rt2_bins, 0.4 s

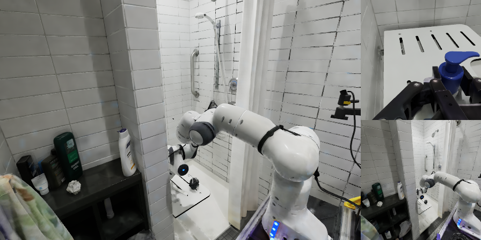R 811 -114 -90, 87 -34 -35, -36 -93 0, 31. Camera -84 602 639, 67 -66 -34, -71 -70 -4

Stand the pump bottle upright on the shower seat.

0 129 128 108 128 128 129 254
